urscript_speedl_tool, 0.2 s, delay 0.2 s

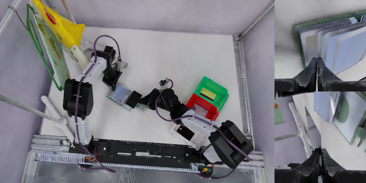R 14 876 209, -77 46 45, 43 89 -19, 3. L -135 938 298, 26 95 -19, 79 -32 -51, 0. Camera 966, 0 96 28, 100 0 0

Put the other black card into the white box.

speedl(in_tool([-0.014, 0.008, -0.127, -0.32, -0.44, -0.52]), a=5) # right
rq_move(255) # right
speedl(in_tool([0.002, -0.001, -0.001, 0.00, 0.00, 0.00]), a=5) # left
rq_move(255) # left
